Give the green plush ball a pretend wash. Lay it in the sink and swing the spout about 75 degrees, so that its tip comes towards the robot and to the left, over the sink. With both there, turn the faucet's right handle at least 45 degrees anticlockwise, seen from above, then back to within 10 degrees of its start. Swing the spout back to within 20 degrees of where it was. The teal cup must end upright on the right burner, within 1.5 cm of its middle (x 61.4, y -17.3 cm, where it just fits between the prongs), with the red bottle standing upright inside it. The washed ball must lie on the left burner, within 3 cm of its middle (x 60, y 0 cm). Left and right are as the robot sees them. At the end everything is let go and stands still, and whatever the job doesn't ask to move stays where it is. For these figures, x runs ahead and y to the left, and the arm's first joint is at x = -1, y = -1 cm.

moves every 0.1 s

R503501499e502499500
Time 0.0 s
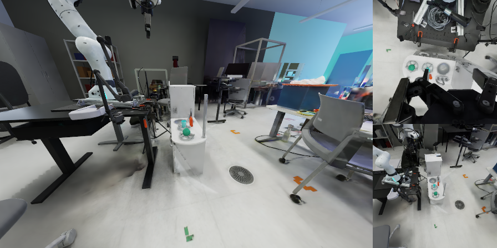C523 R432437478488599507468489594088e321375468

R511505497499501500500e509498502
R523511493498501499500e521495503
R539520488496502499500e535493505
R555529481494503499500e550492507
R568539475492504500500e566492507
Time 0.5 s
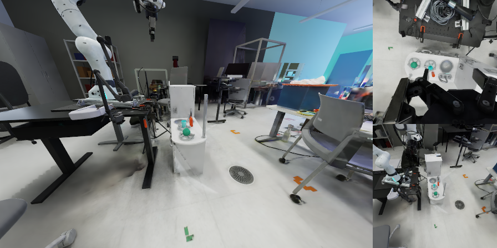C523 R441443477490599505469492595088e328374469

R579548470491504500500e580495507
R586559467491504500500e591501505
R591571465491503500500e599509502
R592583462492503500500e604518498
R591595461492502500500e607528494
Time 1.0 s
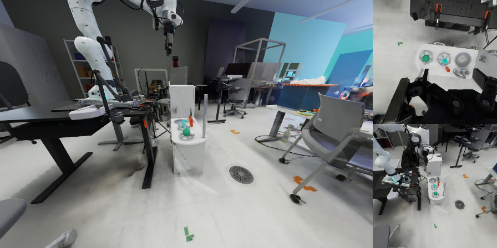C523 R470469466492600497472501596088e357375471

R587606460493501499500e607540488
R562577472495501500500e577533489
R557583473497501499500e573541485
R555591473498500498500e571549482
R554609471498500497500e573561477
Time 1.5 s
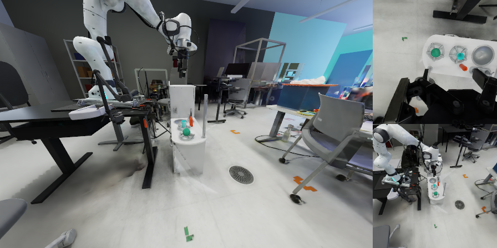C523 R491505455493599492472506596088e387388467

R547627471499500497500e574573473
R535595480e554558478
R529596483501501498500e548562477
R524595486502501496500e541565476
R519602488503501495500e537571474
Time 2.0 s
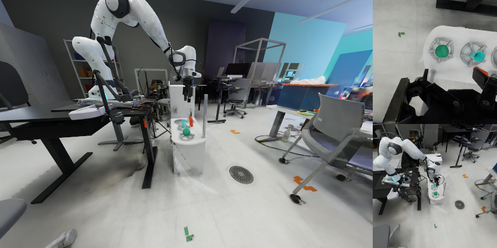C523 R499546448495600493471505596088e407411460

R512608490504501496500e533576473
R506604493505502496500e527576474
R504592495505502496500e520570477
R504574498504502495500e513559481
R505554499503501496500e508546485
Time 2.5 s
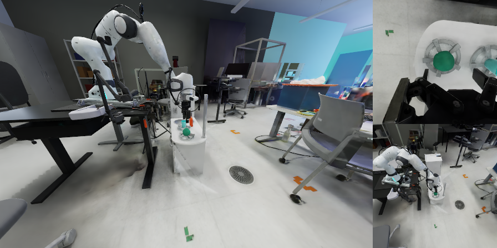C523 R496581446497600498473501596088e417433454

R508533500502501496500e504531489
R510515499501501497500e501518493
R511503499
R511497498
R509497498
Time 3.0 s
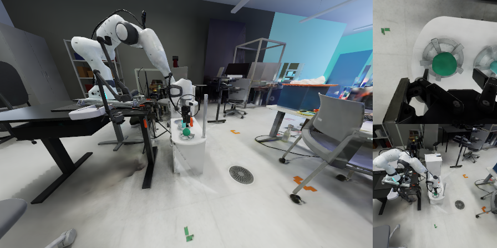C523 R497590447499600500473500596088e418440452

R507498498
R505499499
R504499499
R502500499
hold
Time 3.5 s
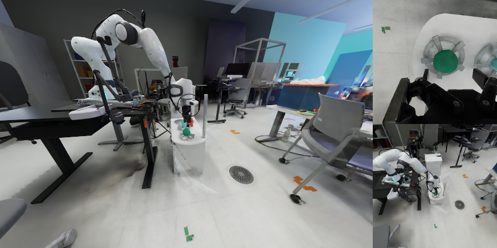C523 R498589446500600500473500596088e418440451

hold
hold
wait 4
R500508499500500500491
R501517499500500500491
R501526499500500500493
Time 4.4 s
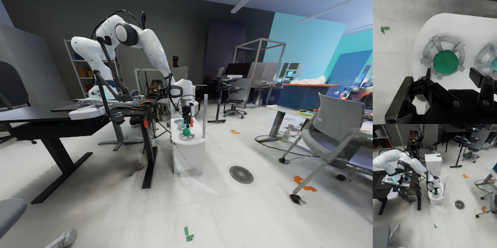C523 R498591446499600500474500596079e418442451

R501530498
R502530498
R504523498
R505518497
R505514497
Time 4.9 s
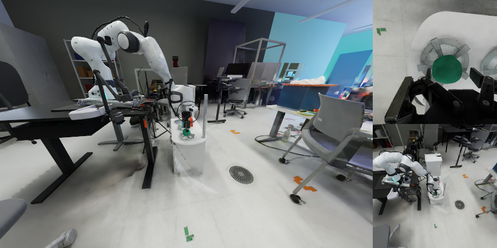C523 R497600447499600501475499597079e419450451

R505512498
R504512498
R503509498
R503509499
R503509499
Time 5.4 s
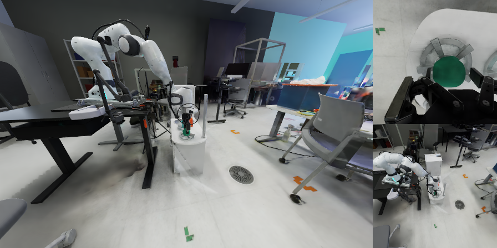C523 R498604446499600501475499597079e419454451

R503507499
R503505499
R503503499
R503502499
R502502499499498499495
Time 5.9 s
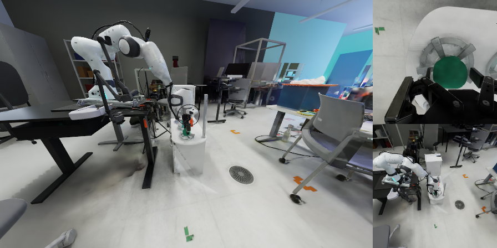C523 R498605446500600501475499597079e419456451

R501501499499498500495
R500501499499499500494
hold
hold
R499501500
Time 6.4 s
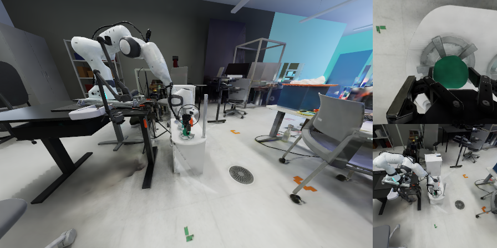C523 R499605446500600500473500596072e419456452

R499501500500500500460
R500501500500500500460
R500500501500500500460
R500500501500500500460
R500500501500500500460
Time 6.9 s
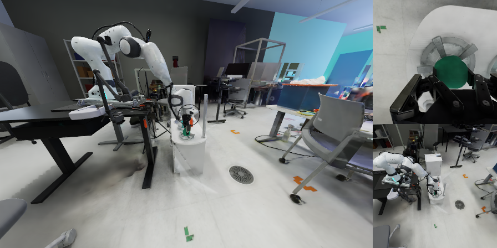C523 R499606446500600499473501596057e419456452

R500500501501501500460
R500500500501501500460
hold
hold
hold
hold
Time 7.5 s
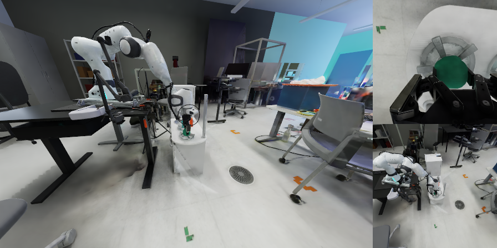C523 R499606446500600500474500596057e419456452

hold
hold
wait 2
R499489500
R499477501500499500490
R499455504
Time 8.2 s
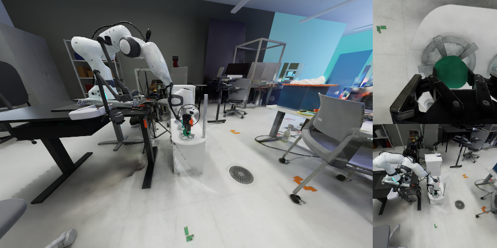C523 R500604445501600500474500597057e419454452

R497435508500497501490
R490428526500496501490
R482429544500496502490
R474449554500496503490
R471467556499497504490
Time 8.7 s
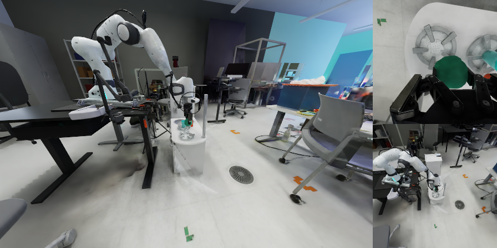C523 R501585456502600501469499595057e418439455

R471481554499498503490
R476489538
R479491535
R481491535498500501490
R482490540
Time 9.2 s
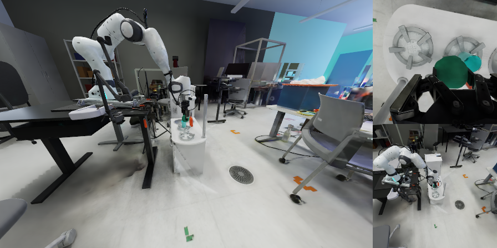C523 R496584473500600502467498594057e418434462

R485489533
R485488536497499501490
R485488536497499500490
R484489540497499500490
R485490530497500500490
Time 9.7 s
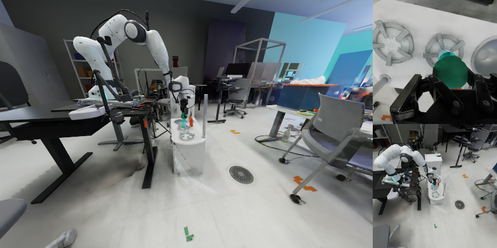C523 R493584489500600503465497594057e419432470

R485490532497500500490
R485490533497500500490
R485490537497499500490
R486490529496499500490
R486489531496499500490
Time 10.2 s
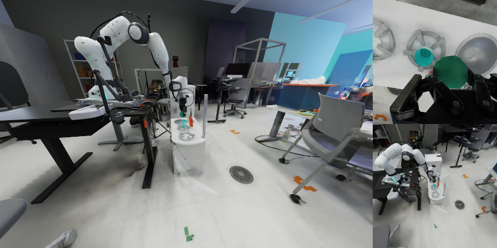C523 R490584504500600503463497593057e418432478

R486489533496500500490
R486490537497499500490
R487490528497500500490
R488494529497500500490
R488498531497500500490
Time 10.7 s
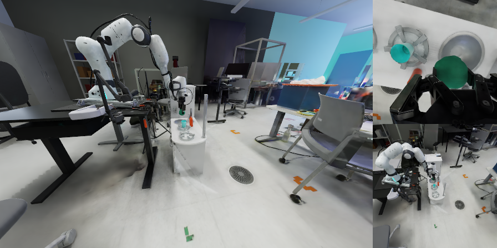C523 R486584518499600503461497592057e417432485

R488502536497499500490
R491503528497499500490
R493515525497499500490
R495527520497500500490
R496537519496500500490
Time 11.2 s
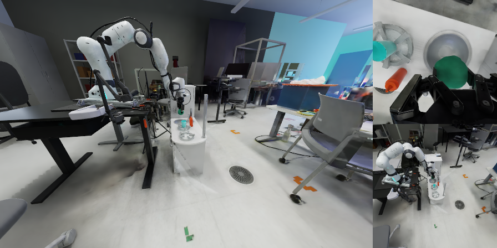C523 R483586529499600503459497591057e417434491

R498532513496500499490
R501537509497500499490
R503540504497500498490
R505545501498500498490
R505537500498500498490
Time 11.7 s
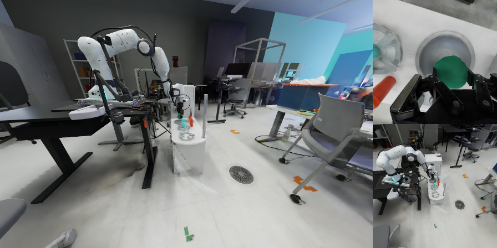C523 R481600532498600502458497591057e418447495

R505539501498500498490
R506538501497499498490
R506536501497498498490
R506531501497498498490
R505527501497498498490
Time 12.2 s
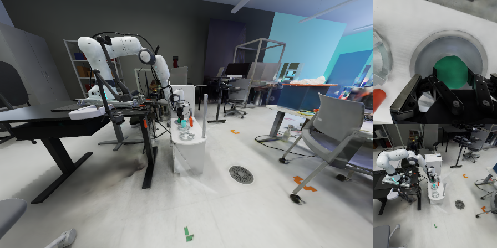C523 R481615532498600502459497591057e418461496

R506522501498498498490
R505518500497498498490
R505515500497498498490
R502512500497498499490
R499509500497498499490
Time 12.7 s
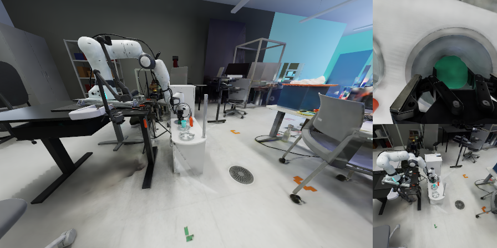C523 R481621532499600502459498591057e417468496

R498506499497498499490
R499503499497498499490
R501501499497498499490
R502500499498498499490
R502500499498498499490
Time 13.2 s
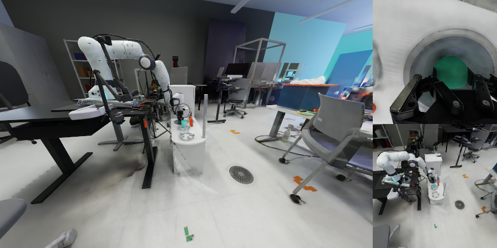C523 R481623532499600502459498591057e416469496

R501501499498498499490
R501501499498498499490
R502503500
R504504500
R503503500499501500518
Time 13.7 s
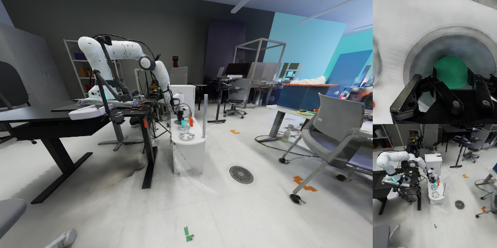C523 R482623533500600501456499590057e416470497

R502502499499501500518
R501501499499501501518
R500500499499501501512
hold
hold
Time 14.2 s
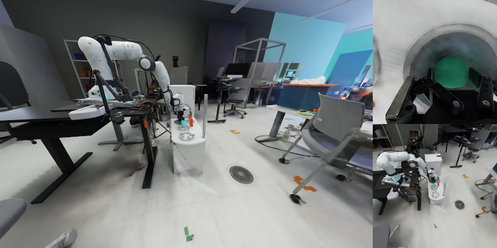C523 R482624533501600501456500590075e416471497

hold
hold
hold
hold
hold
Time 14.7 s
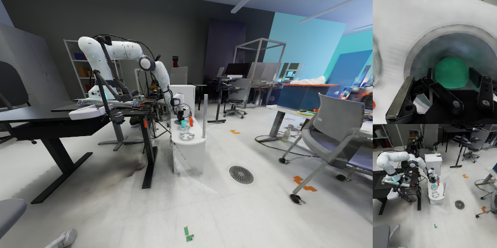C523 R482624532500600500457500590075e416471497

hold
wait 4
R500489501501497500500
R500478501501494499500
R500456501502488499500
R498436500504482499500
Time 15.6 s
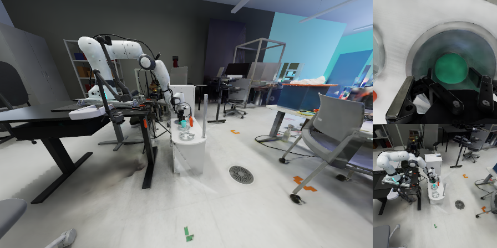C523 R484619533502600499452501587075e416467496

R495420499505478499500
R491411496505477500500
R487431494504483501500
R484431494504482500500
R483431495504479500500
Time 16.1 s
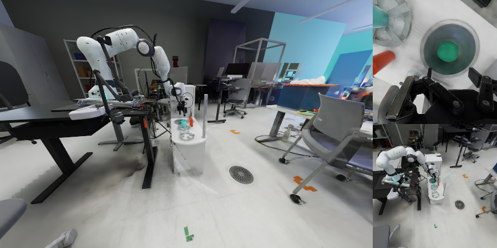C523 R487595534503600503433500574075e419445491

R490429495505475499500
R497426493505473498500
R506433488505472498473
R511441486504471497473
R519455485504472497476
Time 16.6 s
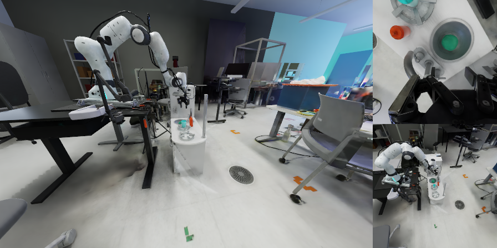C523 R493573532505599509413500549058e418431480

R525466486504472497486
R518479491503479498495
R525488493503480497500
R532494495503479496500
R531499497503481497500
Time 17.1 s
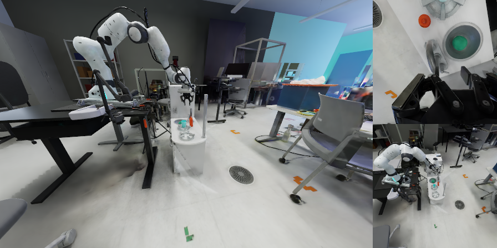C523 R503565527506599512403503525048e418430473

R529512498504483497500
R524522499504485497500
R520527500504487498500
R516525502504489498500
R512521504504492498500
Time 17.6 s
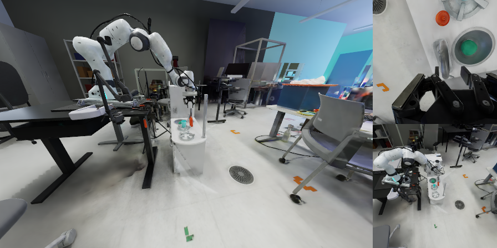C523 R510572526506599515401505510048e420440471

R509516504503494498500
R507513505503495499500
R505510505503496499500
R504507505502496499500
R503507505502496499500
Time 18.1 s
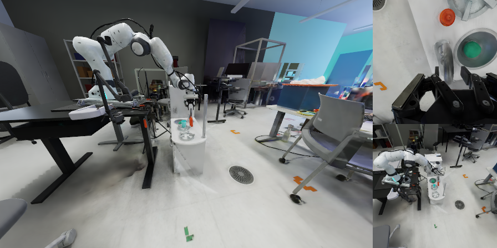C523 R511577525506599516400505508048e421446471

R503507505502496499500
R503506505502496499500
R503504505502497499500
R503502505502497499500
R502501505502497499495
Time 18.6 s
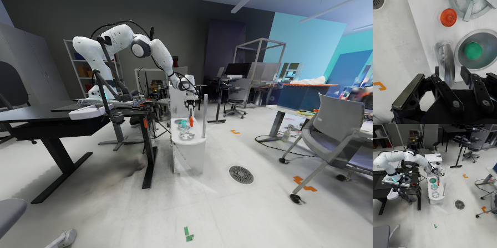C523 R511579525506598516400505507048e421448471

R502500506502497499495
R502500506502497499491
R502500505502497499495
R502500504501498499491
R501500503501499499495
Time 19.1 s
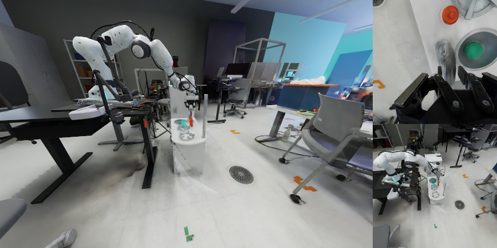C523 R511579526506598517400505505036e421449471

R501500501501499499481
R500500501501500499485
R501500501501500499488
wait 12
R499500501501504500500
R497500501501508501500
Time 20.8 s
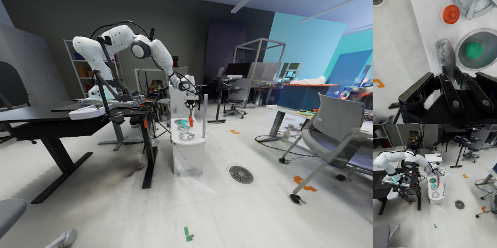C523 R511579527506598517400506504020e421449471

R494500502502516502500
R491500503502523503500
R489500504502527504500
R488500505502529505500
R487500506502530505500
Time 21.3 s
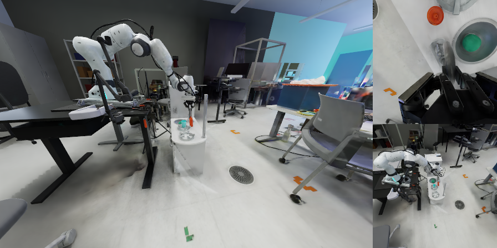C523 R509579527507598519403502525021e421447471

R487500507501531505500
R488500508501531506500
R488500509501531506500
R489500510501530506500
R489500510501530505500
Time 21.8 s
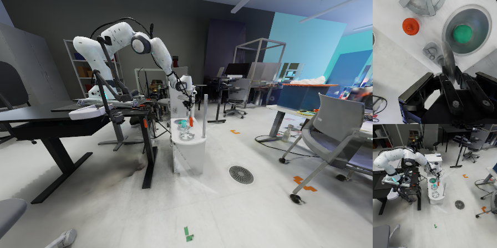C523 R505580529506598519420493560021e421443474

R490499511500530505500
R491499511500530505500
R492499512500530505500
R494499512501530504500
R496499509500522503500
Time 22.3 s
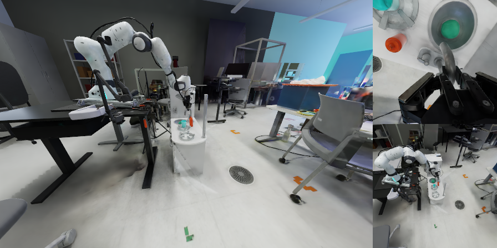C523 R502580532506598519445487583020e420441479

R497499509500521503500
R497499509500522503500
R498499507500519502500
R499499507499518502500
R499499506499517502500
